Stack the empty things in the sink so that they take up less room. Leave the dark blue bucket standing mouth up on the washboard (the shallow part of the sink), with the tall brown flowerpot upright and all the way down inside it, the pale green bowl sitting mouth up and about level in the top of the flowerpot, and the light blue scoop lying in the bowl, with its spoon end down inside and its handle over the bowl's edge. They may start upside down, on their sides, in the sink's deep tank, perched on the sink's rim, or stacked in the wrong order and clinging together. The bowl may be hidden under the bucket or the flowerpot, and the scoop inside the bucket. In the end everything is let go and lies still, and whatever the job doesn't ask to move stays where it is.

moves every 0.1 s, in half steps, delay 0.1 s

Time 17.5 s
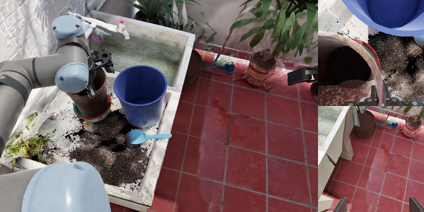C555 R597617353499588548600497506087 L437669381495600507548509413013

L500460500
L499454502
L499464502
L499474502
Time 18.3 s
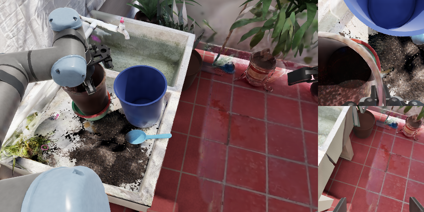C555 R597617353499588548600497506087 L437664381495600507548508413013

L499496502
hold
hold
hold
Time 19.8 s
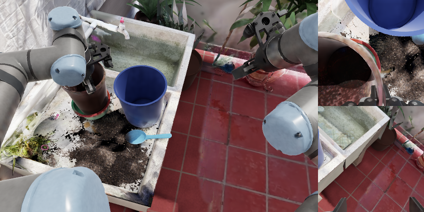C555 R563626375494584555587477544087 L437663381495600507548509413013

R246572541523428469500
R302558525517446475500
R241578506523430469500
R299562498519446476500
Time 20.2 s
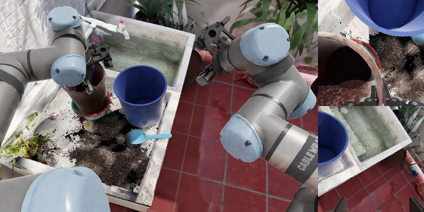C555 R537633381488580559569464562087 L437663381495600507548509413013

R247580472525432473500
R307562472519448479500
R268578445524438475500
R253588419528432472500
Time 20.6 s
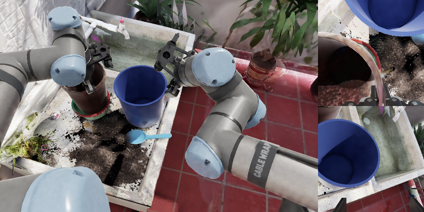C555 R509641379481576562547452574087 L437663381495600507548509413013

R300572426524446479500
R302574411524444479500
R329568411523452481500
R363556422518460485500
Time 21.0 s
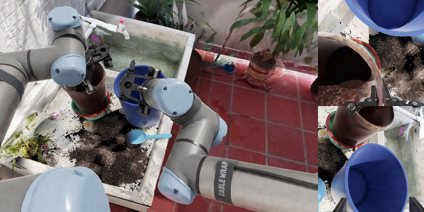C555 R483650371473572564523440577087 L437663381495600507548509413013

R406540442513472489500
R442526464509484493500
R472514481505492496500
R487508490
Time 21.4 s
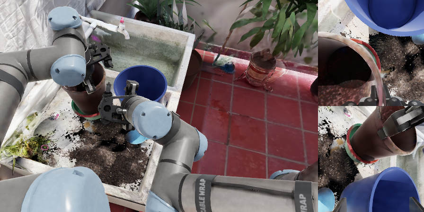C555 R470656363467569564510435575087 L437663381495600507548509413013

R493504496
R497504498
R498502499
hold
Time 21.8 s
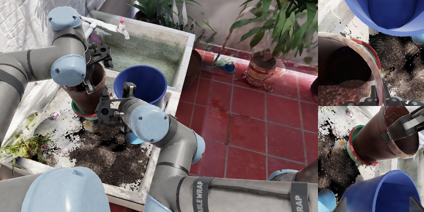C555 R469656362467569565509434575087 L437663381495600507548509413013

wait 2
R496504502500498500500
R479520508504490498500
R455542518509482493500
R429570526513470489500
R408598534518462485500
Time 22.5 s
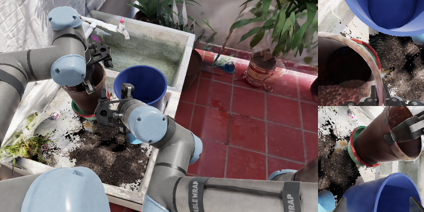C555 R466659363466568565505433574087 L437663381495600507548509413013

R395622540523454481500
R393642544528448480500
R400654543531446479500
R413656542533446480500
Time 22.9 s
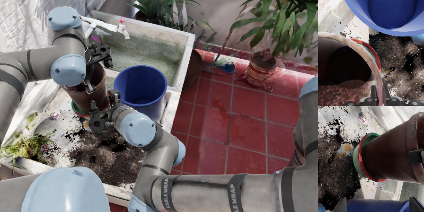C555 R455672367460566564487427567087 L437663381495600507548509413013

R430648536533452480500
R448628530529458482500
R465598521523470488500
R478564513516480493500
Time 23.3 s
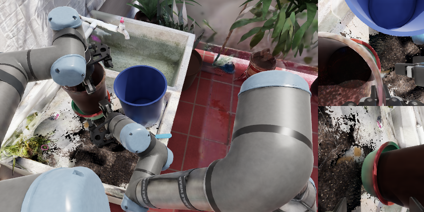C555 R445690372452561563468421552087 L437663381495600507548509413013

R488536509509488496500
R492518505505494499500
R496508502
R496502502
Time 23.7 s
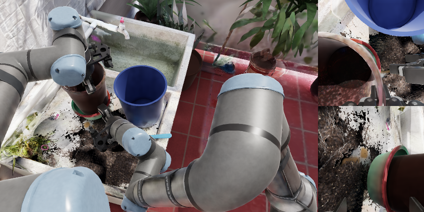C555 R444696373449559563463419546087 L437663381495600507548509413013

hold
hold
hold
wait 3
R499504502498500499460 L500502500
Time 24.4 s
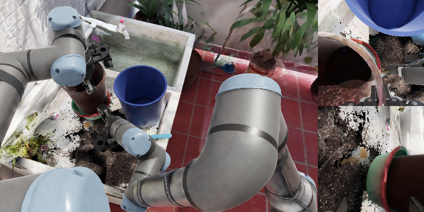C555 R443697373449558563463419545087 L437663381495600507548509413013

R498506503498500499460 L500504500
R495510509498500499460 L500508500
R491514511 L501512498
R489518514500500500460 L501516498
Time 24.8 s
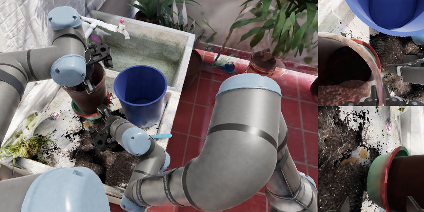C555 R443697374449559563463419546073 L437663381494600507548509413013

R485520517500500500462 L501518498
R484522519500500500476 L501518498
R483524520500500500481 L501518498
R483522520500500500483 L501516498
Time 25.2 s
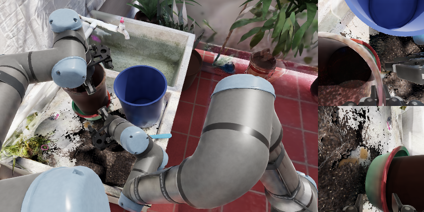C555 R441699376449559562463419546040 L437665381494600507548509413013

R483522520500500500492 L501514498
R484522519 L501510498
R485522517 L501508498
R487520513 L501506498
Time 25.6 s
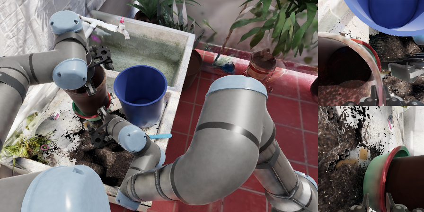C555 R439702378449559562463419546027 L437666381494600507548509413013

R490520513 L501504498
R492514509 L501504498
R496510507
R498506503 L500498500
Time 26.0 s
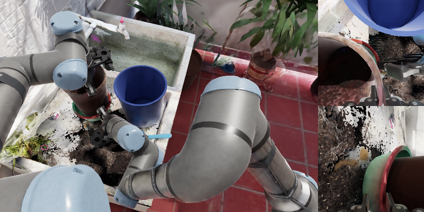C555 R438704380449559562463419546027 L437666381494600507548509413013

L500494500
L500492500
L500488500
L499484502
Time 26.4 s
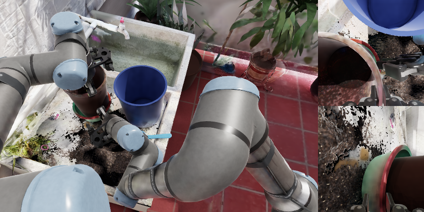C555 R438705380449559562463419546027 L437666381495600507548509413013

L499482502
L499478502
L499478502
L499476502
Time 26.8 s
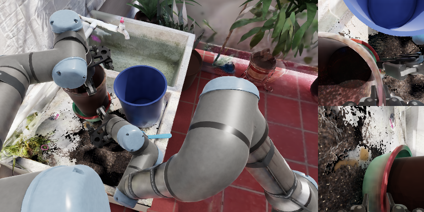C555 R438705380449559563463419546027 L437665381495600507548508413013

L499476502
L500480500
L500480500
L500480500
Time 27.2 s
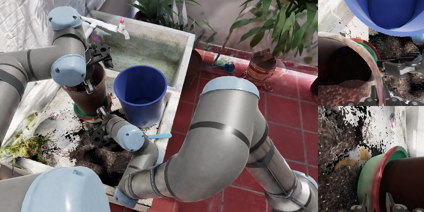C555 R438705380449559562463419546027 L437663381495600507548508413013

L500480500
L499482502
L499482502
L499484502
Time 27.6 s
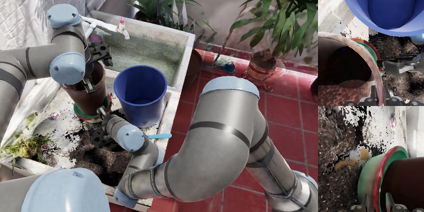C555 R438705380449559562463419546027 L437661381495600507548508413013

L499484502
L500484500
L500484500
L500486500
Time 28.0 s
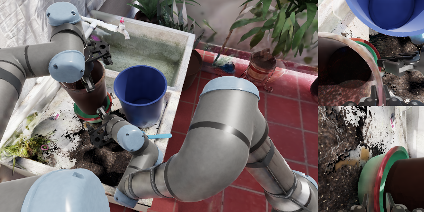C555 R438705380449559562463419546027 L437660381495600507548508413013

L500486500
L500486500
L499486502
L499486502
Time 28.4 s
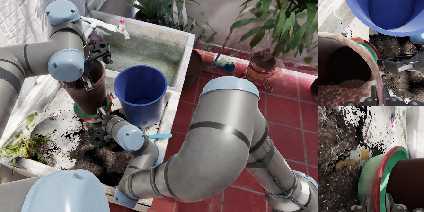C555 R438705380449559562463419546027 L437659381495600507548508413013

L499486502
L500486500
L500486500
L500486500
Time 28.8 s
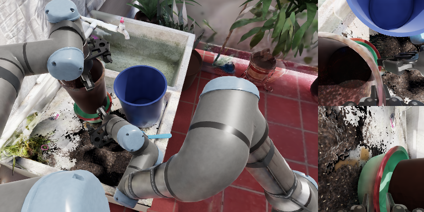C555 R438705380449559562463419546027 L437658381495600507548508413013

L500488500
L500490500
L500492500
L499492502
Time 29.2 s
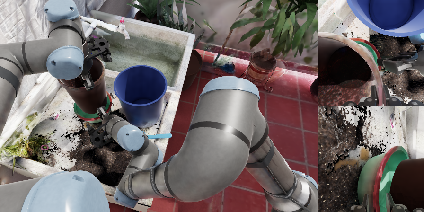C555 R438705380449559562463419546027 L437657381495600507548508413013

L499494502
L499496502
L498498499
hold
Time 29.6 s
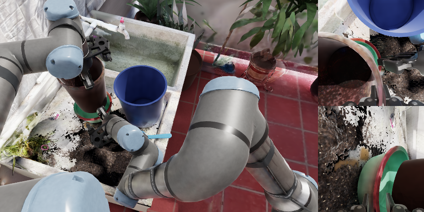C555 R438705380449559562463419546027 L437656381495600507548509413013

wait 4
R505492491 L500490500
R511486486 L500478500
R531460463490506501520 L502450501
R550436446480510502520 L501422503
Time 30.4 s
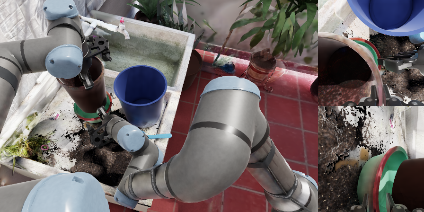C555 R438704379449559562463419546027 L437656380495600507548509413013

R563418433467516504520 L501394503
R572404424459522503520 L502370501
R575400419453524505514 L502354501
R578398418450526506500 L500346500
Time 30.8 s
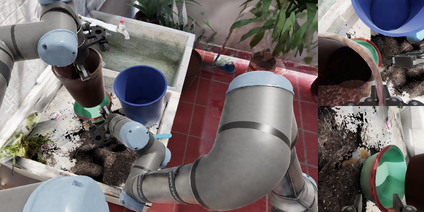C555 R445694372452565558467425557047 L437644381495600507548509413013

R578396418448526506500 L500342500
R580396419448528506500 L501340498
R568414431455524506500 L503378499
R556430445463520504500 L502416501
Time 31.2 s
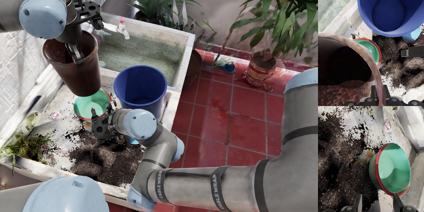C555 R453682363455575549476438574047 L437626381495600507548509413013

R544446456471514502500 L502452501
R536458466477512503500 L502476501
R532462470480510502500 L502488501
R528464472482510503500 L502494501
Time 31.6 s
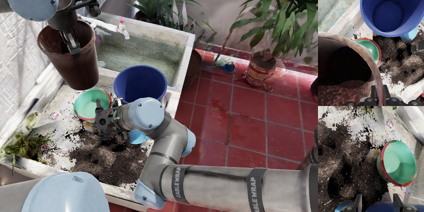C555 R459674357458581541483448584047 L437618381495600507548509413013

R522472478486508501500
R519472479486508501500
R519470479486508501500
R520468477485508503500
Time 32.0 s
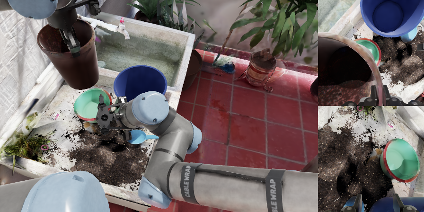C555 R462671354458583537486454587047 L437617381495600507548509413013

R521466475485508503500
R523466476485508503500
R522468478485508503500
R519472479485506503500
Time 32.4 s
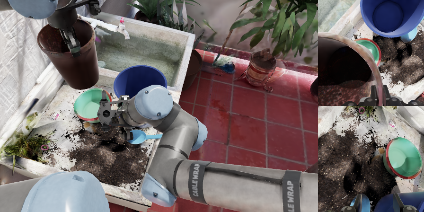C555 R465667351459585534489459591047 L437617381495600507548509413013

R518474481486506501500
R516476484487506502500
R514478485490506501500
R513480487490504501500
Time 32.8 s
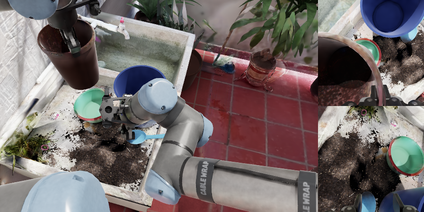C555 R467664349459586530492464593047 L437618381495600507548509413013

R512482488492504502500
R512484488492504502500
R511484490493504500500
R508486491493504500500
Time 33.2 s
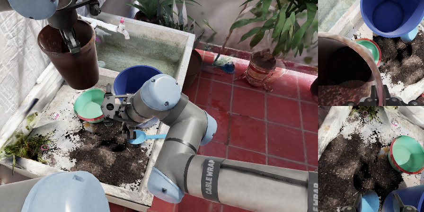C555 R469661347459587527494468594047 L437618381495600507548509413013

R508488491493504500500
R507488492495502501500
R507490492
R506490494496502500500
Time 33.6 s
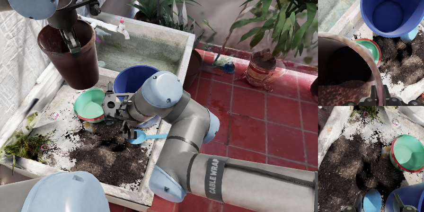C555 R470660346459588526495470595047 L437618381495600507548509413013

R506492494
R505492496
R505492496496502500500
R505494496
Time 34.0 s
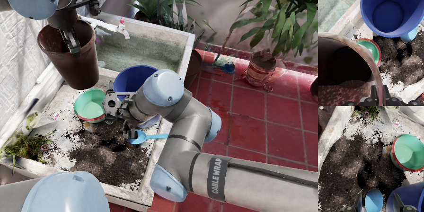C555 R470659345459588525496471596047 L437618381495600507548509413013

R505494496
R505494496
R505494496497502501500
R503494495
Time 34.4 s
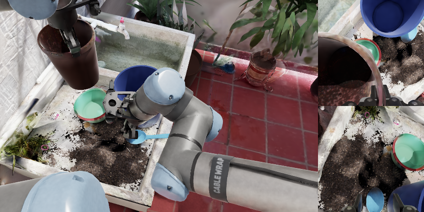C555 R471658345459588524497472596047 L437618381495600507548509413013

R503494495496502502500
R503494495
R502494497
R504496498
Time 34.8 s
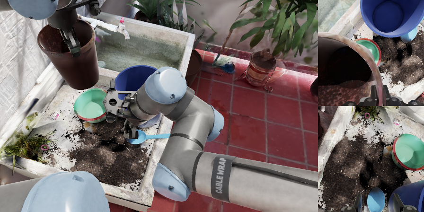C555 R471657344459588523497473596047 L437618381495600507548509413013

hold
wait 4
R516522512495502497500
R557576538488506497500
R615642568477510496500
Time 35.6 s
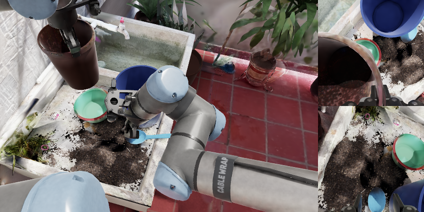C555 R472657344459588522498475597047 L437618381495600507548509413013

R677702586468516500500
R656674571472514500500
R685686560470516503500
R687672541470516508500
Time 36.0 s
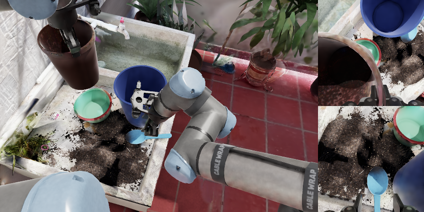C555 R488677353461591515503485599047 L437618381495600507548509413013

R650630525477512507500
R625604513482510508500
R580564505488506505500
R547538502494504503500
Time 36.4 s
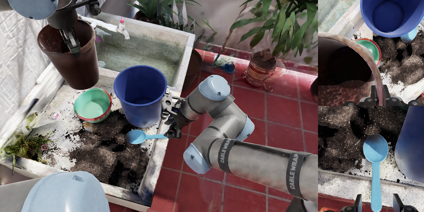C555 R507694357459591507509496600047 L437618381495600507548509413013

R525522501
R512510500
R504506500
hold
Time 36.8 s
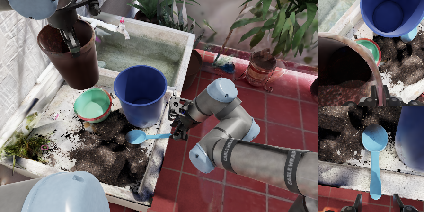C555 R512697357458591506510498599047 L437618381495600507548509413013

hold
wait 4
L525502501500508500490
L592502498502530501490
L678502489503560499490
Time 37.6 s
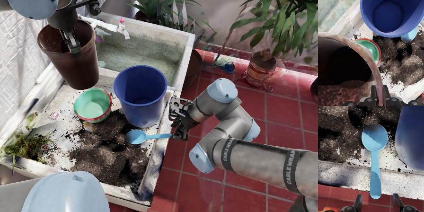C555 R512697357458591506510498599047 L438618381495600507548509412013

L751502471504584500490
L718502473503574499490
L726500459504576498490
L685500458504562498490
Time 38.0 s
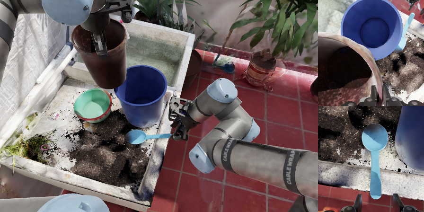C555 R512697357458591506510498599047 L461618379497599510522510403013

L634500465503546499490
L587500475503530499490
L549500484502516501490
L524500491500508500490
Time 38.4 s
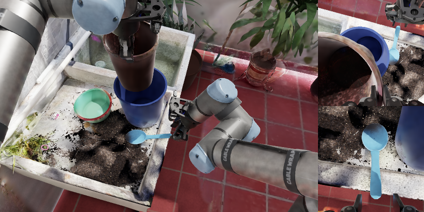C555 R512698357458591506510498599047 L479618375499599511501511401013

L512500495
L505500499
hold
hold
